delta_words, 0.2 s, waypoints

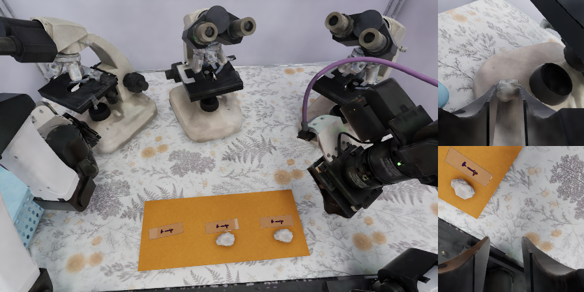R 211 442 213, -23 93 30, 77 -1 63, 39. L -376 494 451, -53 5 85, 78 -36 50, 23. Camera 571, -1 79 61, 100 1 0

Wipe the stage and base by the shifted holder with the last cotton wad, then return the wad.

R tipaway 0 open 1 L right 30 down 8 near 16 tipnear 2 cw 1 tipright 1 close 23
